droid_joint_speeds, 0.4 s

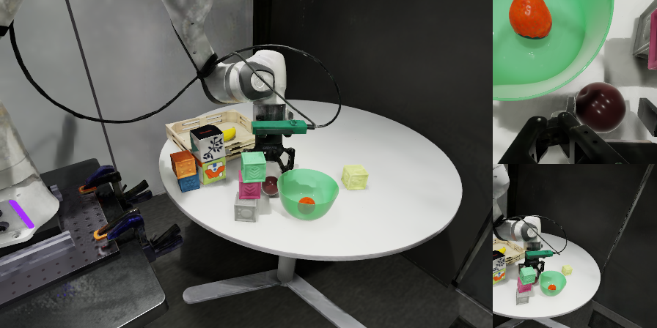R joints -1 42 -10 -109 -20 139 -53, 558 -165 35, -20 -31 -93, -87 50 2, 70. Camera 119 -682 521, 49 69 -53, 82 -57 0

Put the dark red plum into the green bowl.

[-0.01, 0.01, 0.00, 0.00, 0.00, 0.02, 0.00, 0.21]
